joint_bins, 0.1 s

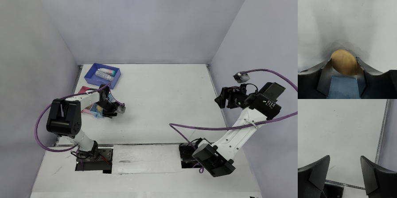R joints -49 59 78 -73 -45 -45, 209 -391 300, 80 16 -57, 19 -98 1, 61. L joints -9 97 54 -48 23 89, 262 228 21, -7 -38 -92, -99 16 1, 40. Camera -125 2 855, 52 -3 -86, -3 -100 2

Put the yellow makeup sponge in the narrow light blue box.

128 128 128 128 128 128 181 130 124 140 112 128 130 0
